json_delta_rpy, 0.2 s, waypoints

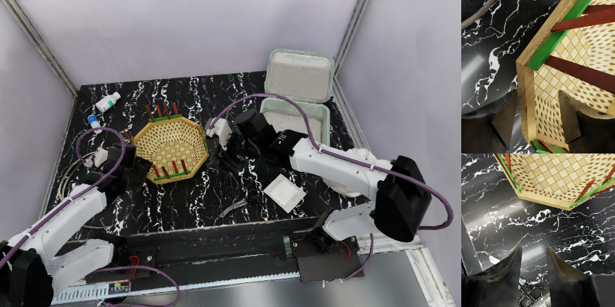R 225 -16 165, 30 74 -61, 93 -38 0, 30. L 261 234 84, 66 8 -74, 67 -52 53, 50. Camera -179 -18 848, 53 -3 -85, -9 -100 -1

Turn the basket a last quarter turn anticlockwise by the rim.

{"right": {"position": {"x": 0.0, "y": 0.0, "z": -0.1}, "rotation": {"roll": 0.0, "pitch": 0.0, "yaw": 0.1}, "grip": 0.35}, "left": {"position": {"x": -12.0, "y": 5.4, "z": 10.0}, "rotation": {"roll": 0.4, "pitch": 1.6, "yaw": -0.5}, "grip": 0.58}}
